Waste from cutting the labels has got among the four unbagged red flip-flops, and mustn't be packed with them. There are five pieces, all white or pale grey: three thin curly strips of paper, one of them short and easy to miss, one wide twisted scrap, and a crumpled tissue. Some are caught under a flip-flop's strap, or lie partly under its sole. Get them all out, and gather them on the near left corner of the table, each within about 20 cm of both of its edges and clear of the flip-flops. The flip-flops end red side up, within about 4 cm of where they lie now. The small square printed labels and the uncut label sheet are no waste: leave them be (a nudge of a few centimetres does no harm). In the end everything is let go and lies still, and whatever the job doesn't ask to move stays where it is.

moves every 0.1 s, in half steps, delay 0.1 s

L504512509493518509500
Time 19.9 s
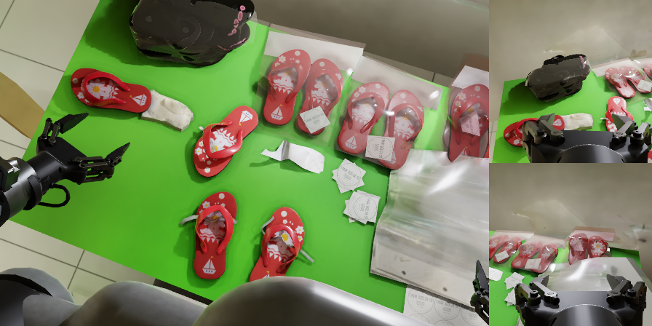C576 R596716268508557582599501489091e556651123 L441719323548560564581497442090e387672193

L507522517488538518500
L503524527488546522500e376454640
L499528524486544523500e386436649
L500532522484544524500
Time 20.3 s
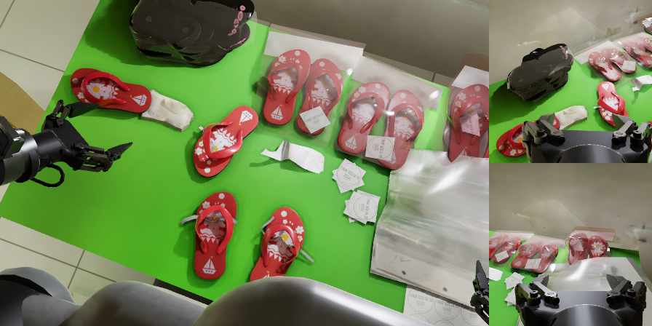C576 R596716268508557582599501489091e556651123 L444724327555572542560501420090e371665214

L501532519484544524500
L502528525486544523491
L502528525486544523491e466404668
L500530526490542522493e484394665
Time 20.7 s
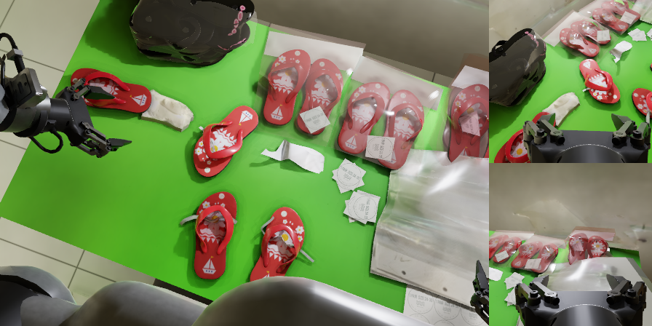C576 R596716268508557582599501489091e556651123 L445729331552584516531499405083e360649247

L498534527491542521500
L502546532495544519500
L505552548502546516500
L501558549504548516500
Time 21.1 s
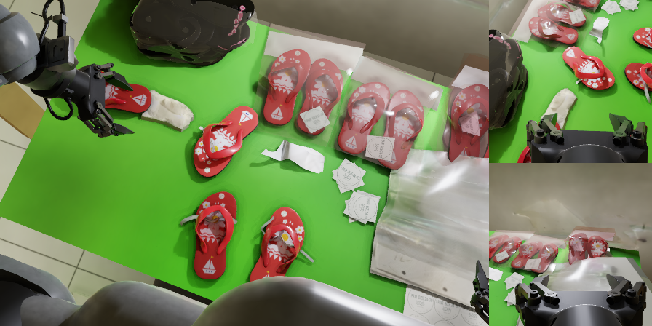C576 R596716268508557582599501489091e556651123 L448737338544590499498500400081e365628280

L498562548505548517500
L502566547505540513500
L503568544505530511500
L499568535501514508500
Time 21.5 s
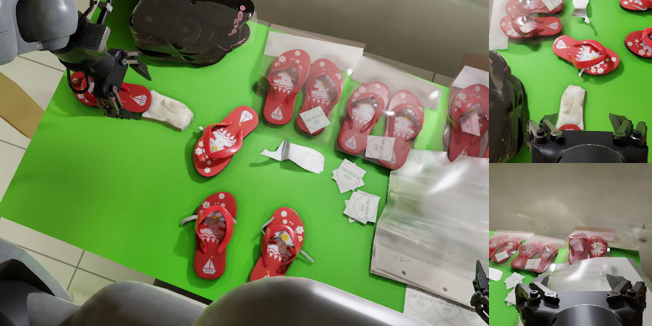C576 R596716268508557582599501489091e556651123 L449749346534594491469502405081e381617304

L503562529
L498538516
L496514506
hold
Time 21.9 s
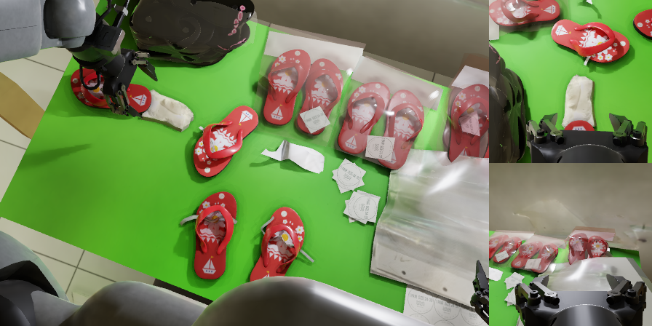C576 R596716268508557582599501489091e556651123 L450757350532594490467501406081e389620312

hold
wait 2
L506530500
L515558500500496500500
L509550496
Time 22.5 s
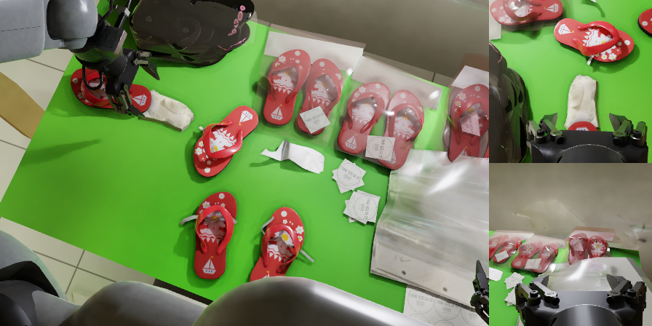C576 R596716268508557582599501489091e556651123 L452763350533594491468502405081e391622314

L506538498
L510540502
L509538496
L507530497
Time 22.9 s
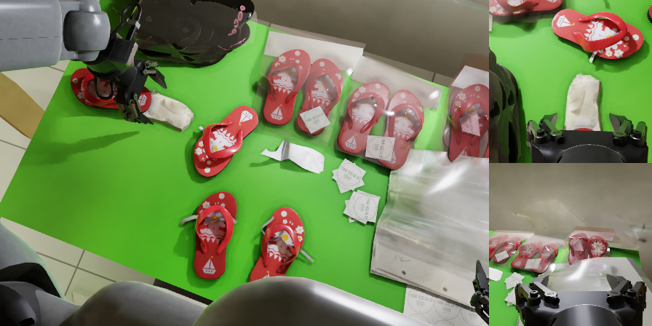C576 R596716268508557582599501489091e556651123 L453770349533594491469501405081e395627317

L504516500
L504508498
L501504502500498500460
L502502499500498500460
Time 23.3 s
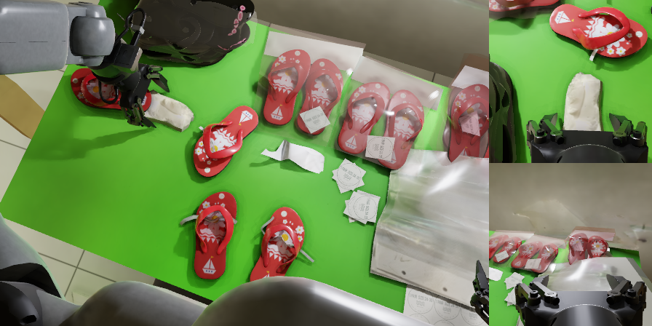C576 R596716268508557582599501489091e556651123 L454773349533594491469501405071e397629318

L500500500500500500460
L498500501502500499460
L498500501500500500460
L498500501500500500460
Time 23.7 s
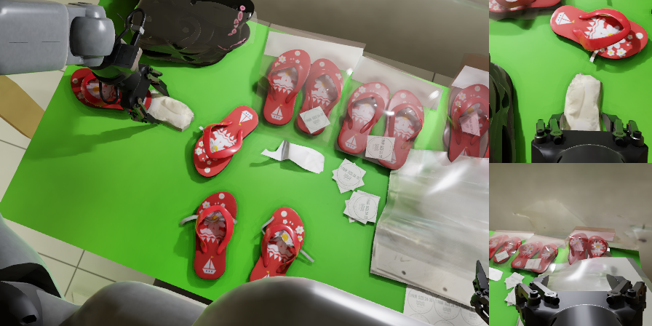C576 R596716268508557582599501489091e556651123 L454773349533594491470501405062e396629318

L498496501
L499490498
L512490504
L525492507
L534490510
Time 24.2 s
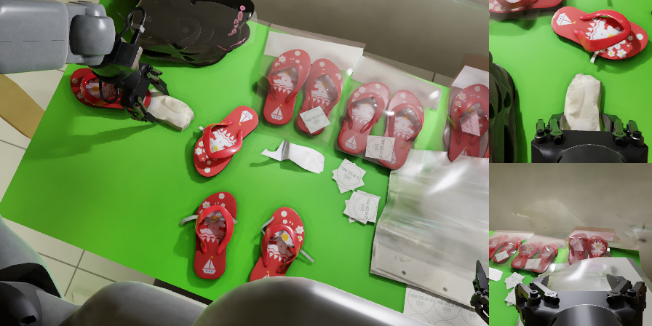C576 R596716268508557582599501489091e556651123 L456771350533594491470502405062e397628318

L532490508
L522470506
L510452504
L506434504
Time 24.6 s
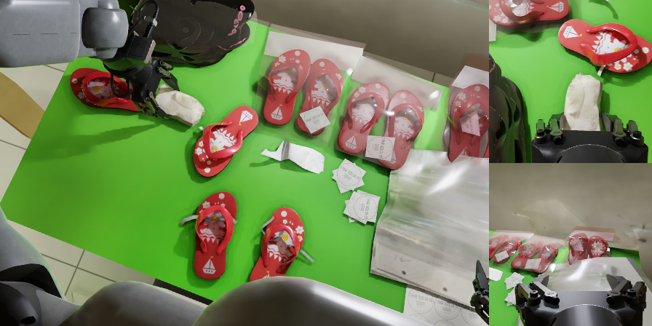C576 R596716268508557582599501489091e556651123 L460766352533594491470501405062e398626319

L504430498
L504456498
L504484498
L500500496
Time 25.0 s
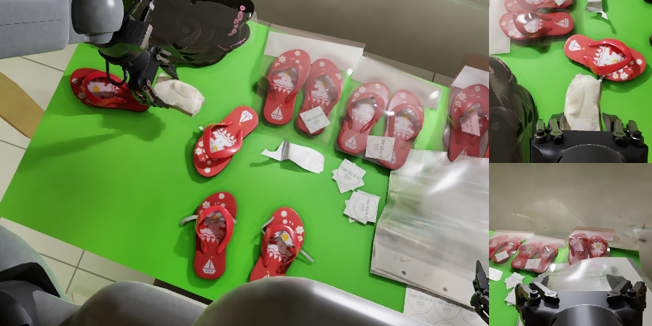C576 R596716268508557582599501489091e556651123 L461757352533594491470502405062e394621316

hold
hold
L467500477503498501490
L434500456504494500490
L408502434503490501490
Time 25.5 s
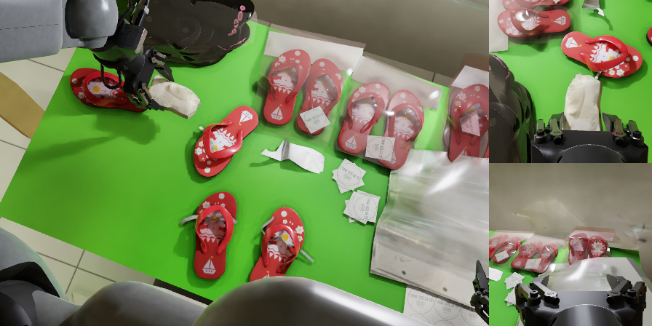C576 R596716268508557582599501489091e556651123 L454758348532594494471503404062e387621310

L403498428504490500490
L402498426506490500490
L403500423506488500490
L406498424502496499490
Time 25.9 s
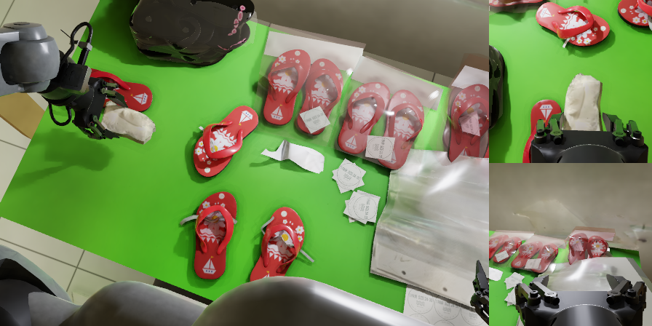C576 R596716268508557582599501489091e556651123 L431758334531595500478507403062e368627285

L410498425498504496490
L412498435498508494490
L407498437496510495490
L397500435496514500490
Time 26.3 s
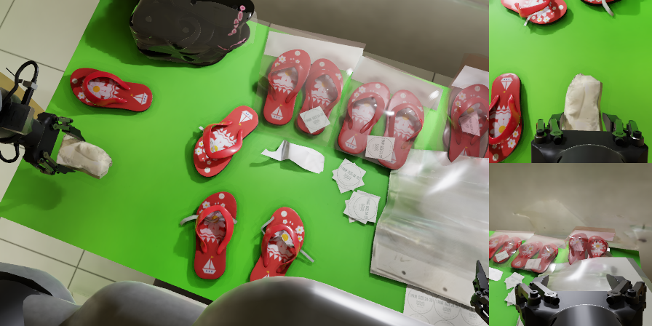C576 R596716268508557582599501489091e556651123 L412758318533594495471505405062e357643252

L394506427496514500490
L405522433496512500490
L413538443496508500490
L446554464
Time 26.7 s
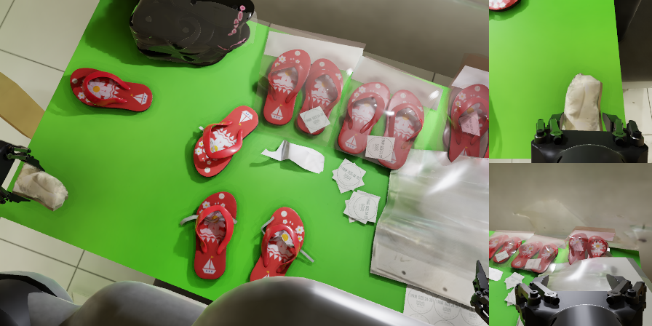C576 R596716268508557582599501489091e556651123 L394762304533594489461503408062e357645239

L469566478
L490548491
L493530499
L497514503500500500514
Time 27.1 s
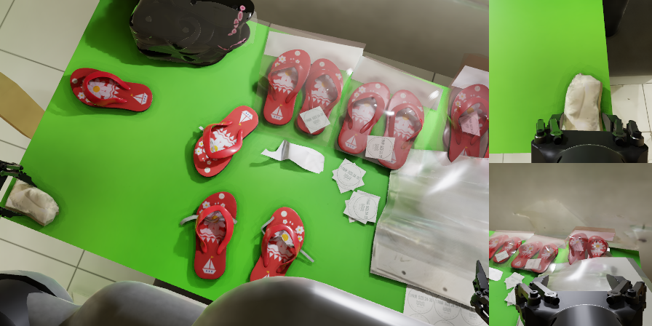C576 R596716268508557582599501489091e556651123 L390772301532594488461502408062e357646240

L498504501500500500513
L499500503500500500512
hold
hold
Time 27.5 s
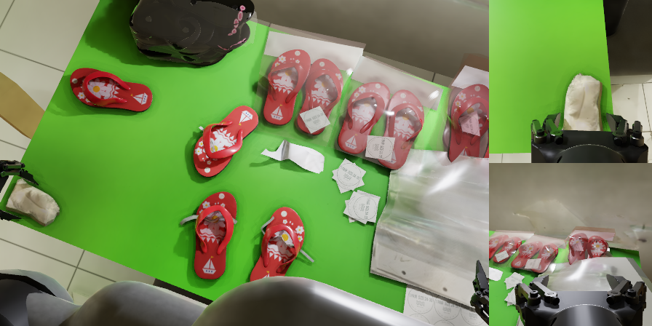C576 R596716268508557582599501489091e556651123 L390772301532594488461501408073e357645241

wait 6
L514464507500502500500
L527428513500506500500
L569432536499512498489
L601454549497516497489
